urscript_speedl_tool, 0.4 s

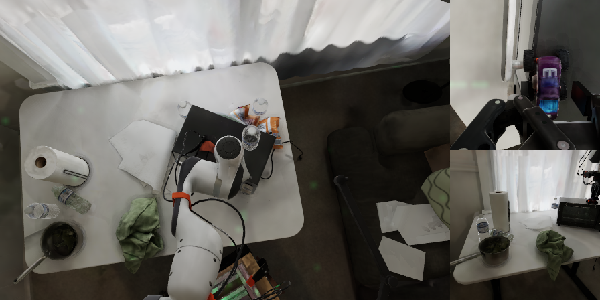R -13 1306 177, 0 100 -2, 29 2 96, 55. Camera 1553, -2 98 18, 100 2 0

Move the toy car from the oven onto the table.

speedl(in_tool([-0.001, -0.001, 0.002, 0.00, 0.00, 0.00]), a=5)
rq_move(255)
